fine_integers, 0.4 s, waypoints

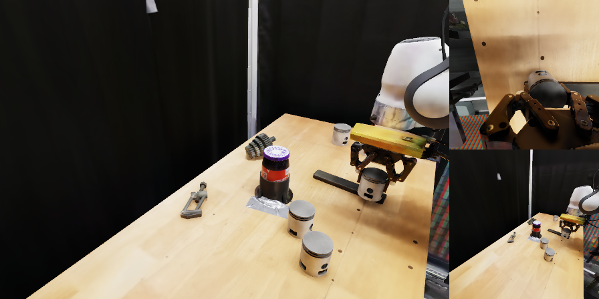R 451 -57 58, 1 0 -100, 100 -7 1, 58. Camera 412 612 475, 53 -69 -48, -80 -60 -3
45138,-5734,5811,22893,21370,157,5802

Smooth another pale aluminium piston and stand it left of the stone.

44633,834,7676,23044,21234,100,1711
